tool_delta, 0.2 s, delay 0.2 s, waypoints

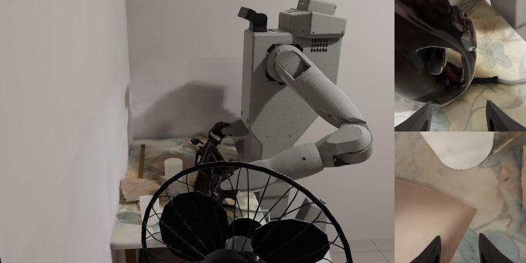R 7 848 1831, -53 73 -44, -44 21 87, 35. L 103 733 1388, 3 46 89, 93 32 -20, 49. Camera 893, 0 34 94, 100 0 0

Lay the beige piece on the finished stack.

R494492496500499505501 L500498497500500500501
